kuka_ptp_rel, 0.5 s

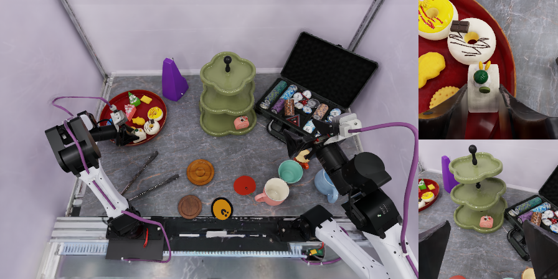R joints 30 26 52 -24 8 3, 200 -214 378, 93 37 4, 37 -93 -4, 87. L joints 29 119 73 -48 66 93, 377 356 47, 42 -81 -41, -88 -47 2, 30. Camera -163 5 954, 49 4 -87, 2 -100 -3

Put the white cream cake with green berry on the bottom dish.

L: PTP_REL {A1 0.79, A2 -2.36, A3 4.87, A4 -9.02, A5 -0.04, A6 1.99}
L: GRIP(18.6)
